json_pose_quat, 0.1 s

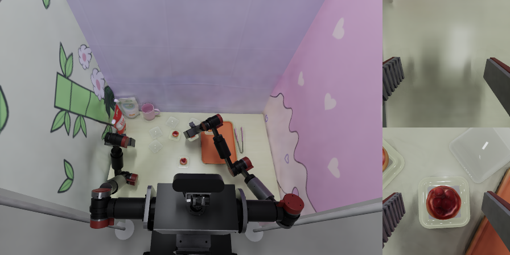R 499 12 55, 37 21 -91, 51 -86 1, 70. L 398 409 60, 31 1 -95, -1 -100 -1, 70. Camera -119 31 1220, 49 -1 -87, 1 -100 2
{"right": {"position": [0.499, 0.012, 0.055], "rotation": [0.054, -0.942, -0.257, -0.210], "gripper": 0.070}, "left": {"position": [0.398, 0.409, 0.060], "rotation": [0.005, -0.988, 0.005, -0.156], "gripper": 0.070}}

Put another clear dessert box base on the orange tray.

{"right": {"position": [0.501, 0.013, 0.037], "rotation": [0.056, -0.939, -0.269, -0.209]}}
